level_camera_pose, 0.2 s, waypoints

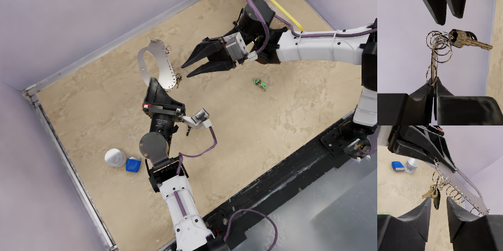R 2 563 293, -77 -3 -64, -49 -61 62, 24. L -84 557 255, 14 -3 99, 5 100 2, 2. Camera 809, 0 97 24, 100 0 0
R500641323423497436451439562024 L479639314514497599505600502002

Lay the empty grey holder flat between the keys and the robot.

R500641323423496436446451568024 L479639314514497599505600502000
